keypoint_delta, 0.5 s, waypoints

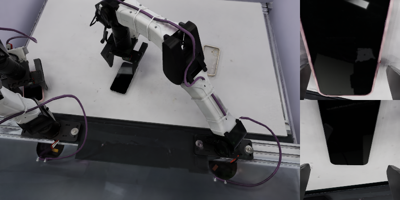R -102 626 422, 2 100 -2, 94 -2 -35, 94. L -464 681 350, -5 98 17, 95 -1 31, 94. Camera 699, 0 91 41, 100 0 0

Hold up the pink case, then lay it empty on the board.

R500500500496500502504500498 L499503500504502499495501497
